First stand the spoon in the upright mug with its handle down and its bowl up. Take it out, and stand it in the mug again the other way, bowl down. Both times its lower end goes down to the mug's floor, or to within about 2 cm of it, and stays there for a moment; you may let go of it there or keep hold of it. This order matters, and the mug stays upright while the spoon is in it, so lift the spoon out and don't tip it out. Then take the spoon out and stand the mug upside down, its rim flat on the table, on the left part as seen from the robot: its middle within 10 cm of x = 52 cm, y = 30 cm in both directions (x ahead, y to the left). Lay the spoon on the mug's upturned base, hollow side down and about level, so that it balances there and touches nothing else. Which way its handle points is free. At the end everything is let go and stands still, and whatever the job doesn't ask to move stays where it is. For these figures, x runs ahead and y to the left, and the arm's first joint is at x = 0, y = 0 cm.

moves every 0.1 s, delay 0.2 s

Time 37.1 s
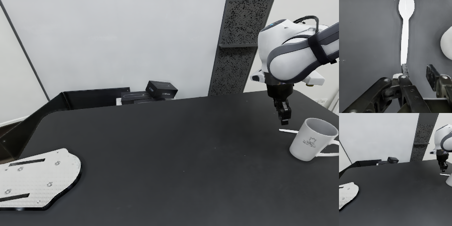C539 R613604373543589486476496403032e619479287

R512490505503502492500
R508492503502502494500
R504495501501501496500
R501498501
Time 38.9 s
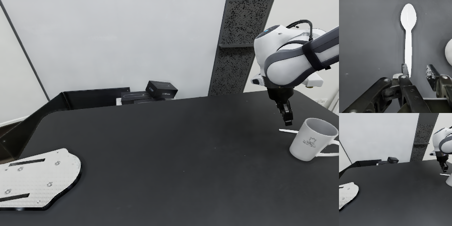C539 R619608373549586484472498404032e618483289

R505518505502502502500
R504516505502501502500
R503514506503501502500
R502513505503501502500
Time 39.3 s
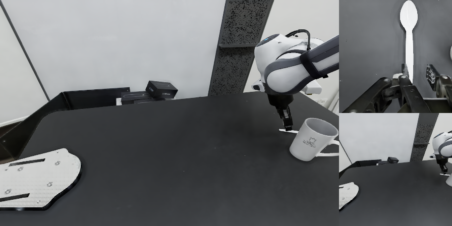C539 R621612372549586483471498404032e618486290

R501512505
R501509505
R501509505
R501508505
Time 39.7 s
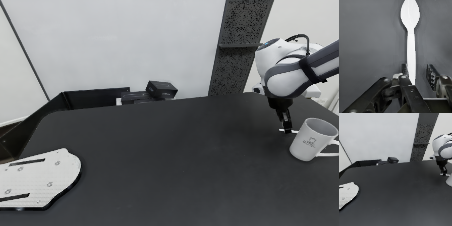C539 R622615372549586483470498405032e618487290

R501507505
R500505505
R500504505
R499503505
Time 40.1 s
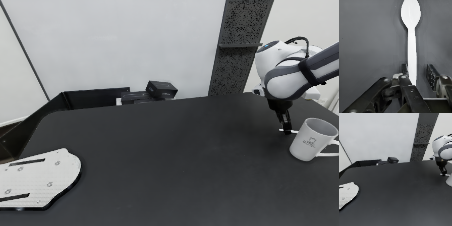C539 R622616372549586484470499405032e619488291

R500503504
R500502502
hold
hold
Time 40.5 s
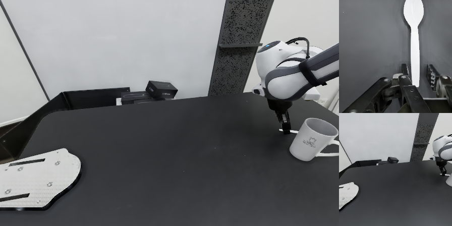C539 R622617374548587485470500405032e619488291

hold
hold
R499501499500500500468
R499501499500500500468
R499501499500500500471
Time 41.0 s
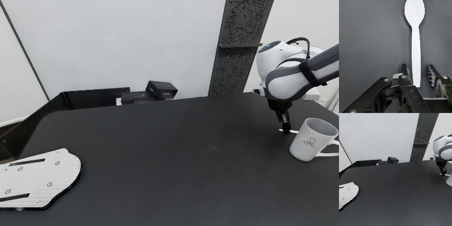C539 R622617374548587485470500405025e619488291

R500501499499499500481
R500501499499499500490
R500501499499500500490
R500501499499500500490
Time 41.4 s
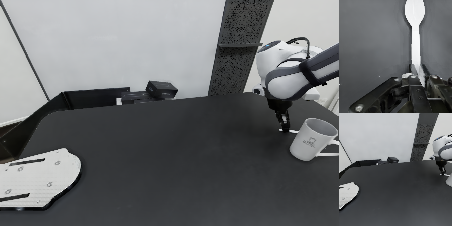C539 R622617374548587485470500405011e620487290

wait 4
R500488499
R500475499
R499466498499497507490
R499458497500495514490
R499446493500494522490
R500439489500493526490
R501435484500493528490
R499434480501492528490
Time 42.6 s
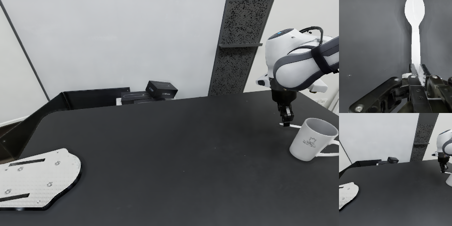C539 R621605377531594488477495403011e628478287

R496436477501491528490
R495438476501491528490
R494439475501491527490
R495441475502491527490
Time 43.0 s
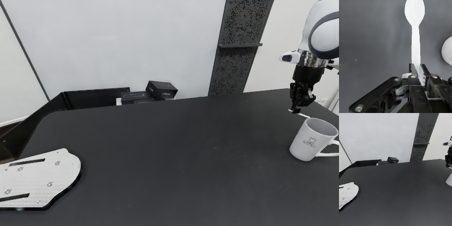C539 R621591375506599488485489402011e639468280

R495442474502491526490
R495443472502491526490
R495444468501491526490
R494444466500491526490
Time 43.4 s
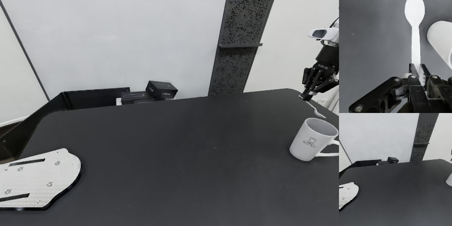C539 R620575372478597490496489401011e648460272

R495459471500493518490
R496474477500495510490
R494487482500497504490
R491492484
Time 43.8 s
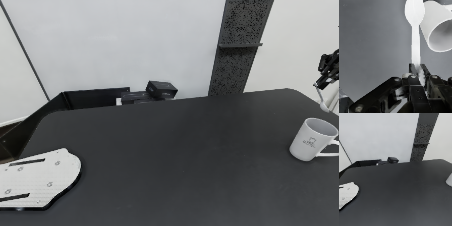C539 R621563367459590489505490401011e654456265

R492493485
R495492487
R499492489
R501493492
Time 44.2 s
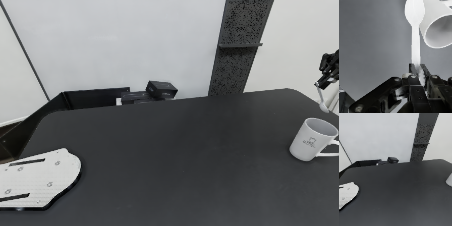C539 R618563365457589487507489401011e654455264

R503496495
R503499497
R503501499
R501502501
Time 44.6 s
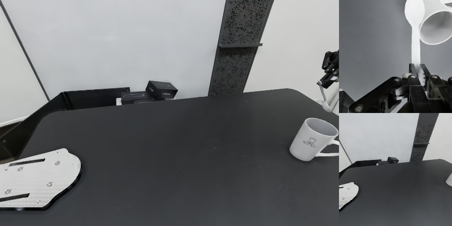C539 R618561363458590488507490401011e653452262

R500502502
R499501502
R498501503
R498501503
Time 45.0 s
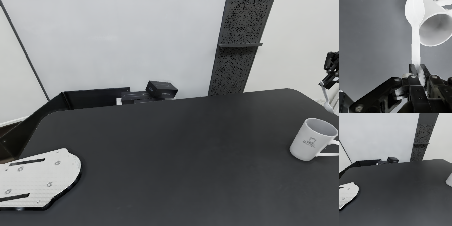C539 R619561363458590487507489401011e653452262

R498501503
R498501503
R498501503
R498501503
R498497499500498506490
R497494496500497512490
R498486488501495517490
R500480483501495521490
R500476478501494522490
R499475474501494522490
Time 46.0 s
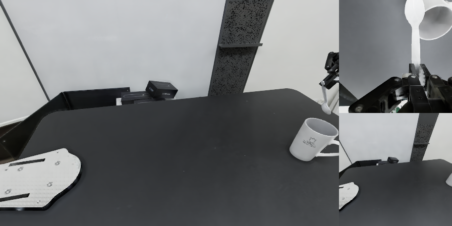C539 R618557359444582485514491401011e656452260

R497477471501494522490
R495479469501494522490
R495487469501494521490
R495494470501494520490
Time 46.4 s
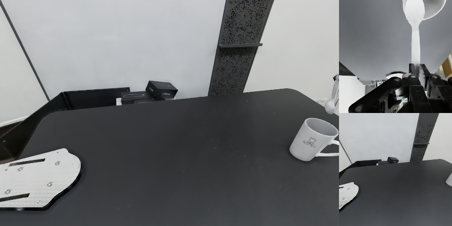C539 R617550353430569481521494402011e661453257

R496514478501496514490
R496531487501498508490
R496530493500499504490
R497537497
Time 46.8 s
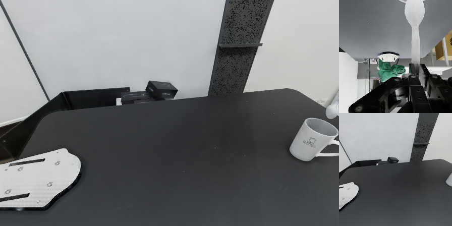C539 R616552345420556477527499404011e666455257

R500544500
R502539500501501497490
R502544499501500497490
R502547499501499496490
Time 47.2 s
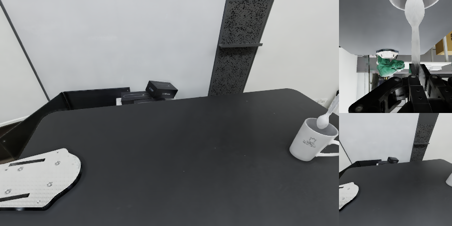C539 R615561345418552478526499403011e670460260

R503541499501499496490
R501540499501499496490
R501537500501499496490
R501535500501499495490
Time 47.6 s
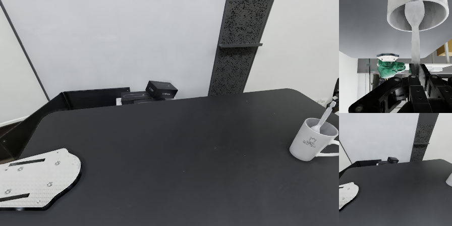C539 R615571345417552478525499403011e672465263

R501532500501499495490
R501528500502499495490
R502522501502499496490
R503519500502499496490
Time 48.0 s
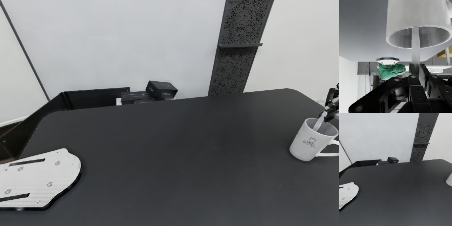C539 R614578344418552478525499403011e673468265

R503518500501499496490
R502518500501499495490
R502518500501499495490
R502518500501499495490
